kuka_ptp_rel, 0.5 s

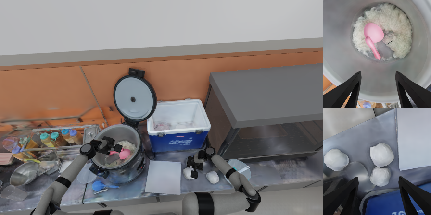R joints -36 77 -42 -111 -33 -48 -67, 362 -277 214, -6 2 -100, 32 95 0, 63. L joints -65 78 -53 -112 -3 4 -70, 460 287 397, 24 -8 -97, -92 31 -25, 53. Camera -40 -38 1305, 68 -3 -73, -6 -100 -2

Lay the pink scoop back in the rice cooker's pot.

R: GRIP(63.4)
L: PTP_REL {A1 -0.21, A2 -0.19, A3 0.00, A4 0.28, A5 0.12, A6 -0.02, A7 -0.23}
L: GRIP(54.1)
